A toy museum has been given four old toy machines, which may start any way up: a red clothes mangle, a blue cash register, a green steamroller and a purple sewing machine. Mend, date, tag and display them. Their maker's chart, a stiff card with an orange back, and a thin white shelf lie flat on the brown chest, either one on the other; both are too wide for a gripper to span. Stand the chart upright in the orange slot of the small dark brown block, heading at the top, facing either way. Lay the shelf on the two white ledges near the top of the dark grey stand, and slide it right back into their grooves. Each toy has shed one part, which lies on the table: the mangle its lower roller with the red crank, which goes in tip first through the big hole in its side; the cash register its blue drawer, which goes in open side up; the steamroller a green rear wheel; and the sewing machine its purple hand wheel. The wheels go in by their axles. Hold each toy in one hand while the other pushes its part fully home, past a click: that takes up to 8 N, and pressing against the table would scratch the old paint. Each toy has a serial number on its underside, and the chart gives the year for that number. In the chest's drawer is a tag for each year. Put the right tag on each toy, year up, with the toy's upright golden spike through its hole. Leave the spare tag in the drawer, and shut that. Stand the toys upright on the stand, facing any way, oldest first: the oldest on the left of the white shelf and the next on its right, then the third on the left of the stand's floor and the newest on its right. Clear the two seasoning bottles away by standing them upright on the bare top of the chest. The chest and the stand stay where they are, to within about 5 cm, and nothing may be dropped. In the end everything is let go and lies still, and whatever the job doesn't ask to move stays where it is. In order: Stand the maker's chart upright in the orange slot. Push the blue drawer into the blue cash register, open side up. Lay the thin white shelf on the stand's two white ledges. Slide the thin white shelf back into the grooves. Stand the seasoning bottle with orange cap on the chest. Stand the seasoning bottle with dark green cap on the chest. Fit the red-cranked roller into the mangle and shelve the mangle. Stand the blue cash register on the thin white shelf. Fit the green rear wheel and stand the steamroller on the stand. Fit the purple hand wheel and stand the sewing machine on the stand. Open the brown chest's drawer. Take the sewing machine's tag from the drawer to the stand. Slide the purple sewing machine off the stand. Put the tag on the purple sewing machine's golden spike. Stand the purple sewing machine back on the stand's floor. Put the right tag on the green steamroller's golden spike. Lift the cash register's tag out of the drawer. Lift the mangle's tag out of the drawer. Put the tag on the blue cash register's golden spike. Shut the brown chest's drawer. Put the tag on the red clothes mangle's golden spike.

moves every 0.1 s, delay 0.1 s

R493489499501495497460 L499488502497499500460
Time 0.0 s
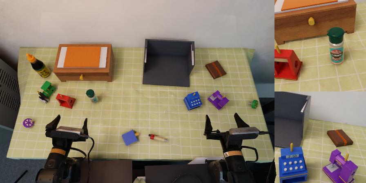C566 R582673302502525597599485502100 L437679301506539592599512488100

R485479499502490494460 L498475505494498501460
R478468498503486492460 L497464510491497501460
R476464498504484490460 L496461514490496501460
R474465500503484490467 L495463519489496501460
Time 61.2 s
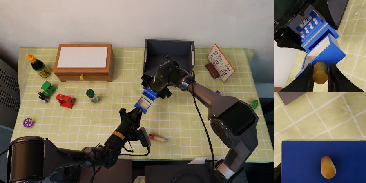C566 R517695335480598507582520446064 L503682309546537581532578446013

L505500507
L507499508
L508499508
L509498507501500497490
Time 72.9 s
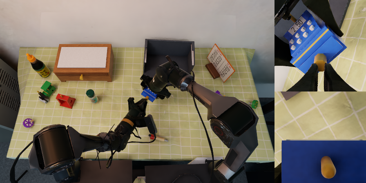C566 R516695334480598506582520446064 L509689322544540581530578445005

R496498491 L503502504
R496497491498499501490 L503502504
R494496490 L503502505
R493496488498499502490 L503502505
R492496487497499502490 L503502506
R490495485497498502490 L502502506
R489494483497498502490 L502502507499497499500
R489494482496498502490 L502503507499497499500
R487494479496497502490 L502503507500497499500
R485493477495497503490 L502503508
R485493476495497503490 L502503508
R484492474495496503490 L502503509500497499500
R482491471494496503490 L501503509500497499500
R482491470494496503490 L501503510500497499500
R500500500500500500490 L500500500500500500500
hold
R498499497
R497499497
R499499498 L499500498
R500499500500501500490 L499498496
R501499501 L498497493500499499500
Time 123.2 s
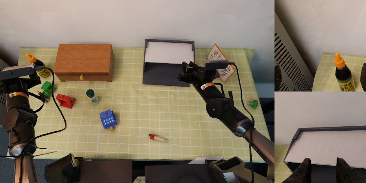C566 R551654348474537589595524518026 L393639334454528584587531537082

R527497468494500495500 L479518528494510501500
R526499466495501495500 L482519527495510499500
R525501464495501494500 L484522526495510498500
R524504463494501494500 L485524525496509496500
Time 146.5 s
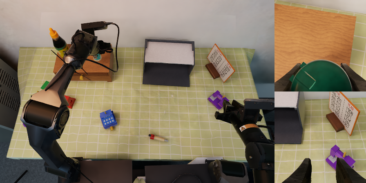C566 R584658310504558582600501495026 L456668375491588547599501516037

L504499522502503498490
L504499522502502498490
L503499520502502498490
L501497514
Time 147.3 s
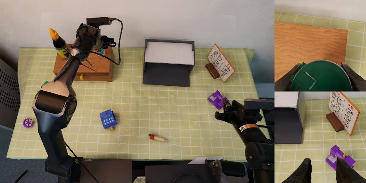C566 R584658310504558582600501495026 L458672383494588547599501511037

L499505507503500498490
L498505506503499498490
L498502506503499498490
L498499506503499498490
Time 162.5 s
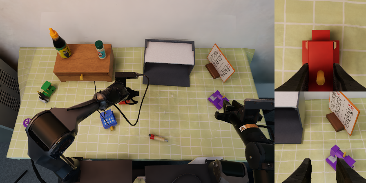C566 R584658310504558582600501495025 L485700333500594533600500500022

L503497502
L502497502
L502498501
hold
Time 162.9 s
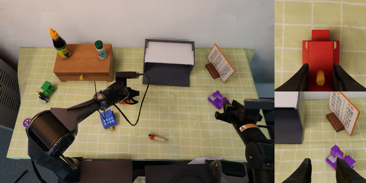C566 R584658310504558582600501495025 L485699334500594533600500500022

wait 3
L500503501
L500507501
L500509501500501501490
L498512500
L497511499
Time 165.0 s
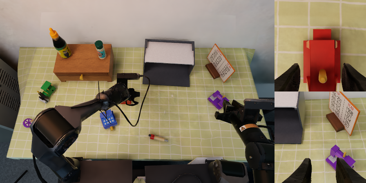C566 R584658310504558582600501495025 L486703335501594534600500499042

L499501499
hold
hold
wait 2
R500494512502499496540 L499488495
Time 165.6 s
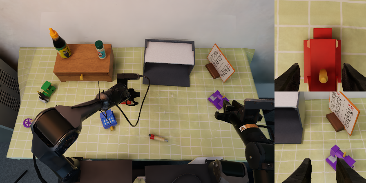C566 R584658310504558582600501495025 L486704335501594534600500499042

R500488523503498492540 L499477491
R497481534505496490540 L496465487501499501500
R493477539507494489526 L493459486503499501500
R486477539508491490513 L487458487506499501500
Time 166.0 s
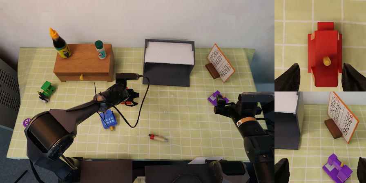C566 R584655316506556583600494497076 L484698332499594533600501499042

R480479538508490491500 L481460488508499500500
R474482536507488492500 L474465488510499501500
R470484534507488493500 L470469488511499502500
R466487530506487493500 L468471489512499502500
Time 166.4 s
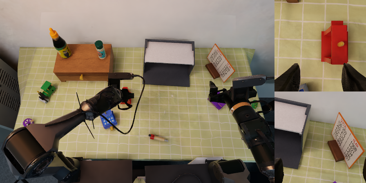C566 R578649328502550587598483507084 L478686327499591541600501500042

R464489528506486495500 L467471489513499502500
R461491525505486495500 L465473489513499502500
R459493522504485496500 L464475489513498501500
R457496519504485496500 L462478490510498500500
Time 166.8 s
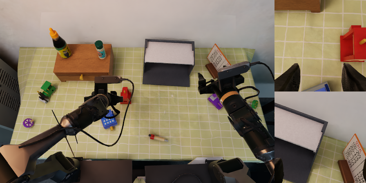C566 R567647337492546588595477521084 L468678323498585552600502500042

R456499517503485496500 L460480492508498499500
R454499514503484497500 L459482493507498499500
R454500512502484497500 L460484492506499498500
R454502509502484497500 L462484491507500497500
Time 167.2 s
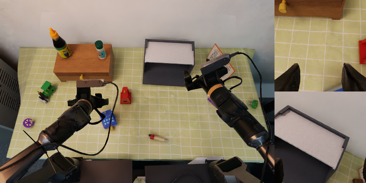C566 R553648342480545587589472535084 L454672321496581559600502504042

R454503507502484497500 L464482490508501497500
R453505505502485498500 L466480489511501498500
R453505504502485497500 L467478489513501500500
R453506502502485498500 L469476489516500503500
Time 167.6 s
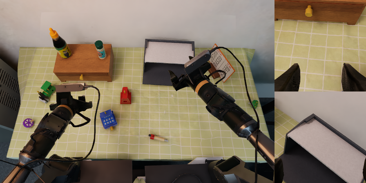C566 R539650344467545583581469549084 L441668317498576565600499505042

R453506500502485498500 L470474489518500505500
R453507498502485499500 L475475490518499506500
R453507496502485499500 L479476491517499507500
R454508495502485499500 L489482495512499504500
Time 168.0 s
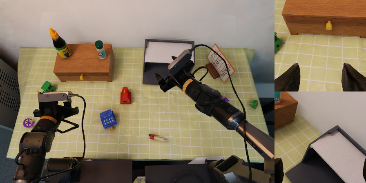C566 R525653344455546577571467562084 L431661313494564577600503506042

R454509495503485499500 L494489499507499502500
R455510498504485500500 L499492501504500501500
R455511502505485501500 L499494501503500500500
R459515508505484503500 L499494501503500500500
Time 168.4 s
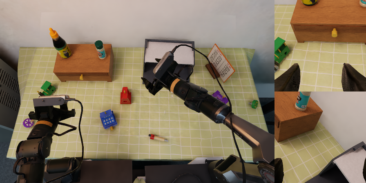C566 R511657343443546569559464572084 L429659312492559580600505506042

R463518513505482504500 L500494501503500500500
R468524510501480504500 L500494501
R474530507499478504500 L500496501
R481535498494478503500 L499497501
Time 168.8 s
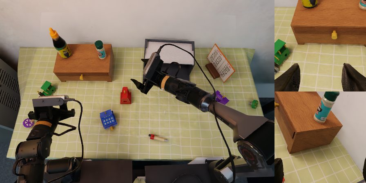C566 R499664347430542557545464582084 L429658312492558581600505506042

R486538492491478502500 L500498501
R492538485488479501500
R496538482486480501500
R501537479485482500500
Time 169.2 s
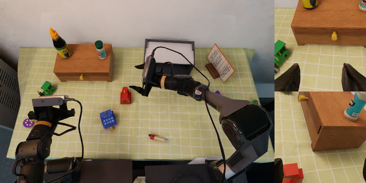C566 R495677345418545535525474593084 L429658312492557582600505507042

R503534478485484499500
R503524483489488499500
R502520486490490500500
R501518488491492500500
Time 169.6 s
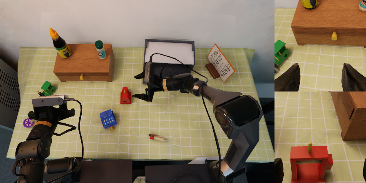C566 R496688338414549514510488599084 L429658312492557582600505507042

R501517488491493499500
R501515489492494499500
R501510493495495500500
R497507496497497500500
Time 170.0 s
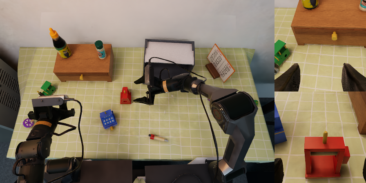C566 R497693335414550504503497600084 L429658312492557582600505507042

R494506498
R492506499
R491506499
R490506499
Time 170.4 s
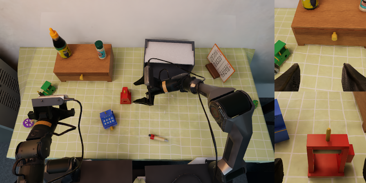C566 R496695334414550502501499600084 L429658312492557582600505507042

R491505500
R494504502
R496503503
R497502503
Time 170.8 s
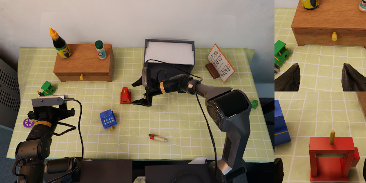C566 R494696333414550501500500600084 L429658312492557582600505507042

R498502502
R498502502
R498502502
R498502502
hold
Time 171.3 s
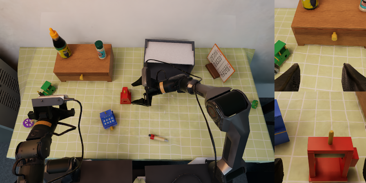C566 R494696334414550501501499600084 L429658312492557582600505507042

hold
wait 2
R491503502
R484506504
R483507504
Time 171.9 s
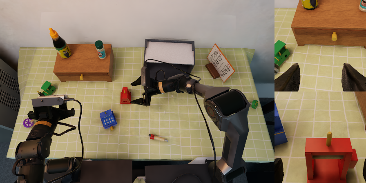C566 R492697335414550501501499600084 L429658312492557582600505507042

R485507503
R488507502
R489506502
R491505501
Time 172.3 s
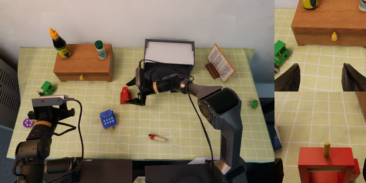C566 R487700336414551501500498600084 L429658312492557582600505507042

R492504501
R493503501
R493503500
R493503500499500500500
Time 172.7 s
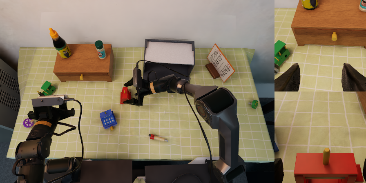C566 R484701336414551501501498600084 L429658312492557582600505507042

R495502500
R498501500
R500500500499500500460
R500500500499500500460
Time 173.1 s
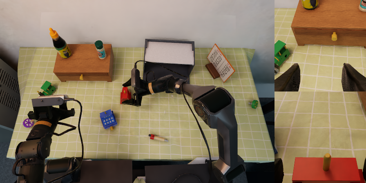C566 R483702336414551501500498600077 L429658312492557582600505507042

R500500500499500500460
R500500500499500500460
R500500500499500500460
R501501499499500500460
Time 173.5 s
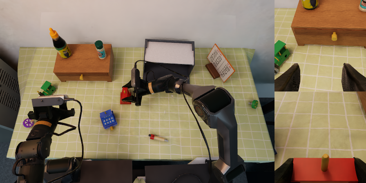C566 R482702336414550501500499600058 L429658312492557582600505507042

hold
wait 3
R500488498
R500475498
R497462502503503503490
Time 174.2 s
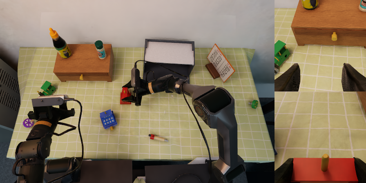C566 R483701336414551500501500600058 L429658312492557582600505507042

R493451507508507507490
R492448513513512509490
R492450515514515510490
R497454517514518509490
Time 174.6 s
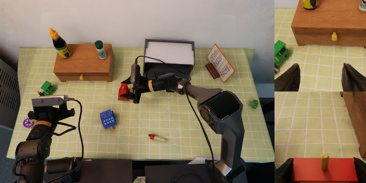C566 R481690338412547510508494599058 L429658312492557582600505507042

R502457517514520507490
R510458513513522504490
R516457509512522502490
R520456500510519501490
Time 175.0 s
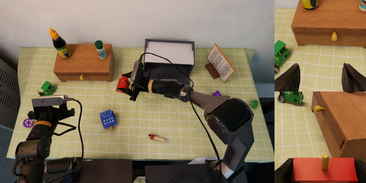C566 R482680342415540534530482594058 L429658312492557582600505507042

R521454494508516500490
R522456488506512500490
R522457483505510500490
R522461479503508501490
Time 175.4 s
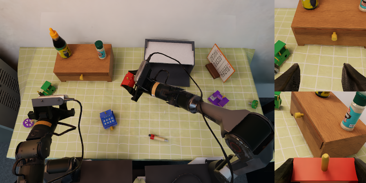C566 R489669339423539551545475586058 L429658312492557582600505507042

R523464476502507501490
R524468474500506501490
R524472472500506500490
R525476470499505500490
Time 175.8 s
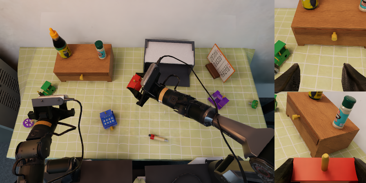C566 R497660332428540557551474582058 L429658312492557582600505507042

R526478469498504501490
R527481469497504501490
R528483468497504501490
R529487469497504501490
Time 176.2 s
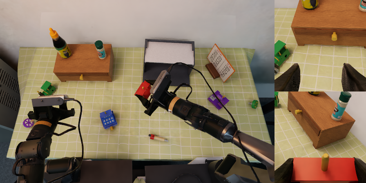C566 R505655321432543559555476580058 L429658312492557582600505507042

R530490469497504502490
R531493470497504502490
R531495471497505502490
R531498472497504501490
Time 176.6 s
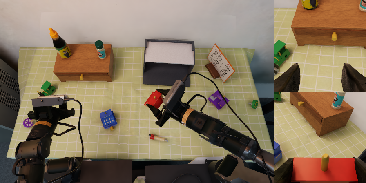C566 R515654311434546560559481579058 L429658312492557582600505507042

R532501474497504501490
R534505478496505500490
R536507481495506501490
R537506493495510501490
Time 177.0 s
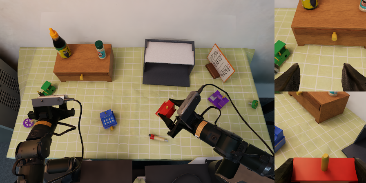C566 R526656303438549561563485576058 L429658312492557582600505507042

R538504504495514501490
R539501515497517501490
R540499519498518501490
R540497518498519501490
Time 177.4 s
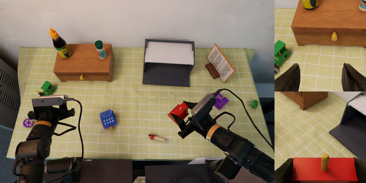C566 R539658304449553567575490565058 L429658312492557582600505507042

R540497516499519502490
R541496514499519502490
R541495513499520502490
R542496509499520502490
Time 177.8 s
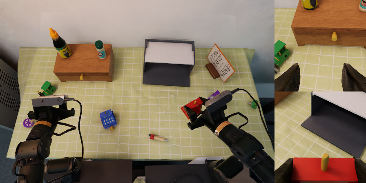C566 R553659310465556575588493547058 L429658312492557582600505507042

R542495508499520502490
R543493505500521503490
R540493502500519503490
R528492501501513503490
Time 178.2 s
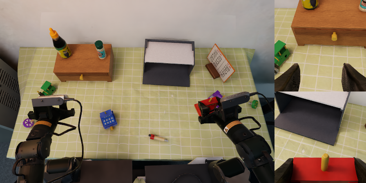C566 R567660312483558580597496524058 L429658312492557582600505507042

R523492499502511502490
R520491499502510502490
R521490499502510502490
R518491499502509501490
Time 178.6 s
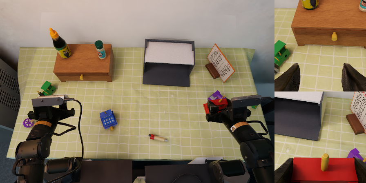C566 R576660311493559580600498509058 L429658312492557582600505507042

R511490499503506501490
R509490499504505501490
R510489499504505500490
R511490499503505500490
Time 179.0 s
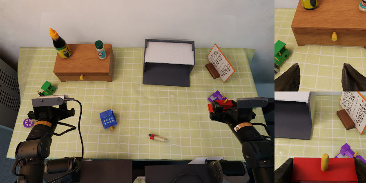C566 R580660311498560580600501501058 L429658312492557582600505507042

R510491498503504500490
R509491498503504500490
R507490499503503500490
R504491500503502500490
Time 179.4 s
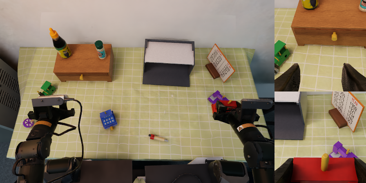C566 R583660310503560580600501496058 L429658312492557582600505507042

R502491500503501499490
R500490501504500500490
R501490501504500500490
R500490501503500499490
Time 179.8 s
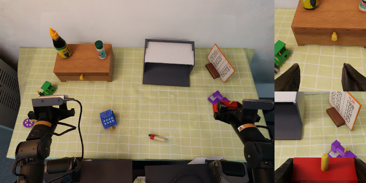C566 R584661310504560580600502494058 L429658312492557582600505507042

R500490501503500499490
R500491501503500499490
R501495500
R500497500
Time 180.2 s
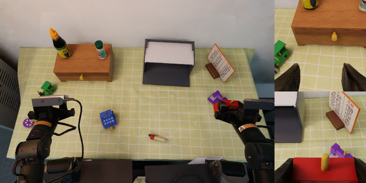C566 R584659310504558581600502494058 L429658312492557582600505507042

hold
hold
hold
hold
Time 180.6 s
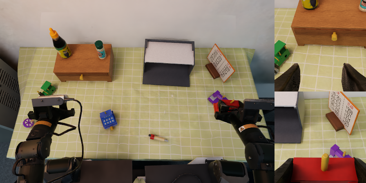C566 R584658310504558581600500494058 L429658312492557582600505507042

hold
L510499503501507503506
L520498507501513506506
L529497509502519509500
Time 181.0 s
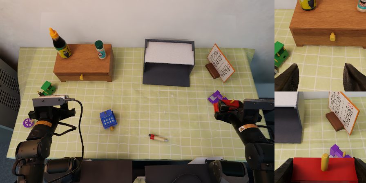C566 R584658310504558581600500494058 L431657313494556583600506503046

L532498510502520510500
L533498508503521509500
L534498507503521509500
L536498505504521509500
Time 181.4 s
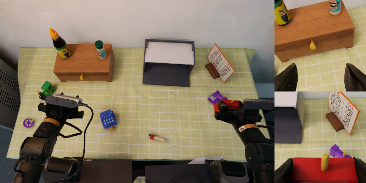C566 R584658310504558581600500494058 L441656315508553584597517480048

L539499503503521508500
L539498500504521507500
L538498498504521507500
L539498496505521507500
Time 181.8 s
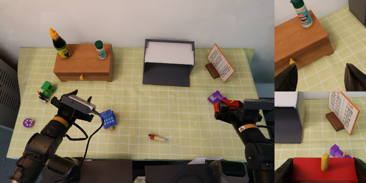C566 R584658310504558581600500494058 L454655315524551583587526458048

L541498494505522507500
L541498493506521506500
L540498493507521507500
L540500498509520508500
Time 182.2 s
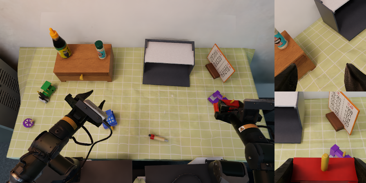C566 R584658310504558581600500494058 L467654313541548577572534440048

L540502503510519509500
L539506510511517509500
L538510515511516509500
L536514518511515509500
